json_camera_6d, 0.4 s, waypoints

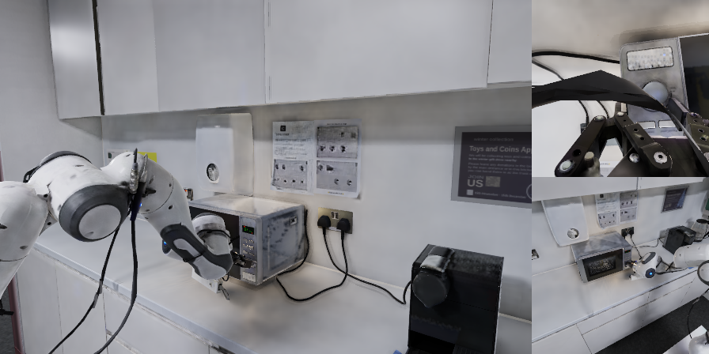R -63 291 1186, 62 34 71, -70 -17 69, 54. Camera 551, -1 -99 -13
{"arm": {"position": [-0.063, 0.291, 1.186], "rotation": [-0.352, 0.926, -0.133, -0.704, -0.169, 0.690], "gripper": 0.054}}

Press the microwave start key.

{"arm": {"position": [-0.087, 0.287, 1.158], "rotation": [-0.320, 0.923, -0.215, -0.731, -0.097, 0.675], "gripper": 0.013}}
